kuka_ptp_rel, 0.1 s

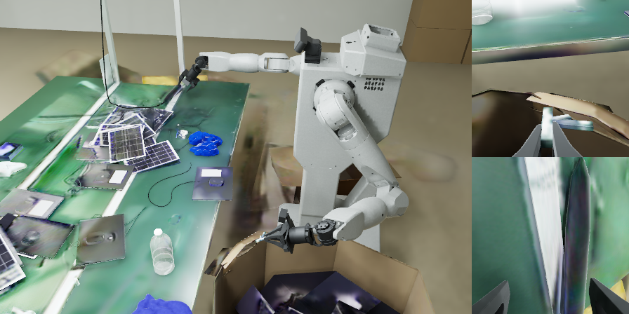R joints -58 -55 53 61 17 -6 54, 797 -545 73, 58 -1 -82, 81 -11 58, 59. L joints -40 8 68 -120 20 26 65, 213 607 71, 91 -14 -38, -15 -99 1, 8. Camera 178 1639 1114, 12 -82 -56, -99 -14 0

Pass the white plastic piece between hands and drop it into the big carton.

R: PTP_REL {A1 -0.46, A2 1.09, A3 0.24, A4 -3.11, A5 1.08, A6 0.89, A7 -1.51}
R: GRIP(59.8)
L: PTP_REL {A1 0.53, A2 -0.97, A3 1.08, A4 1.29, A5 -1.04, A6 -0.22, A7 -0.43}
L: GRIP(3.8)
